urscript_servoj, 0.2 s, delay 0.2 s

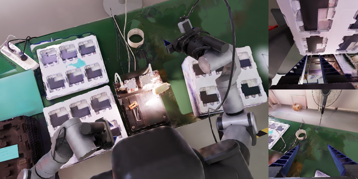R joints -22 -38 -11 -105 -45 67 -98, 539 -325 197, 80 20 -57, 26 -96 3, 103. L joints -29 37 -29 -142 58 107 -75, 218 65 132, 3 -28 -96, 100 3 2, 45. Camera 129 -1 1085, 24 -8 -97, -31 -95 0
servoj([-0.3872, -0.6635, -0.1918, -1.8351, -0.7923, 1.1655, -1.7042]) # right
rq_move(0) # right
servoj([-0.5006, 0.6458, -0.5145, -2.4752, 1.0062, 1.8718, -1.3172]) # left
rq_move(144) # left

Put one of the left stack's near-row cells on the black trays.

servoj([-0.5502, 0.6761, -0.5692, -2.4653, 1.0287, 1.8455, -1.3996]) # left
rq_move(146) # left
